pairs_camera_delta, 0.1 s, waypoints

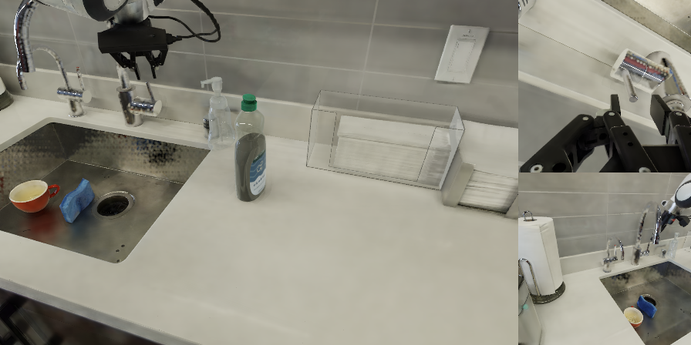R -289 -253 870, -7 51 85, -98 12 -15, 36. Camera 494, -1 -80 -60

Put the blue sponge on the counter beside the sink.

position x=-15 y=+22 z=-8 rotation rx=-0.1 ry=+0.3 rz=+0.1 grip=+1
